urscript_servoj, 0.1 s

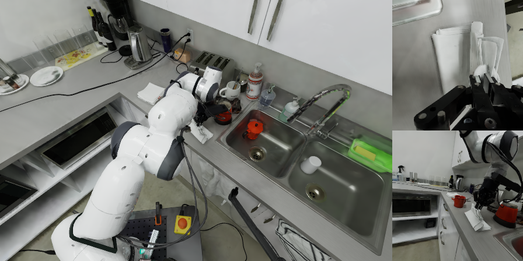R joints -43 47 13 -67 -5 97 -60, 568 -375 68, -20 21 -96, -46 84 28, 10. Camera -41 -291 862, 59 -6 -81, -11 -99 0
servoj([-0.7521, 0.8128, 0.2262, -1.1630, -0.0908, 1.6887, -1.0509])
rq_move(226)

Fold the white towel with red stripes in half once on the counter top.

servoj([-0.7288, 0.8861, 0.2208, -1.0452, -0.1046, 1.6225, -1.0482])
rq_move(255)
